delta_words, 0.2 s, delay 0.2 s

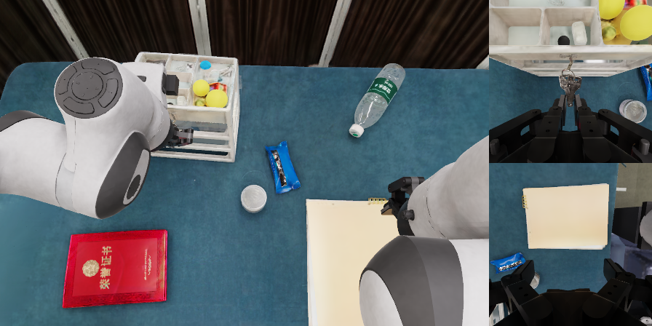R 211 537 84, -1 100 -1, 0 -1 -100, 85. L -153 641 293, 3 97 26, 100 -1 -8, 10. Camera 858, -1 93 36, 100 1 0

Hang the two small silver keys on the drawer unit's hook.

L left 1 down 1 near 3 tipaway 0 close 10
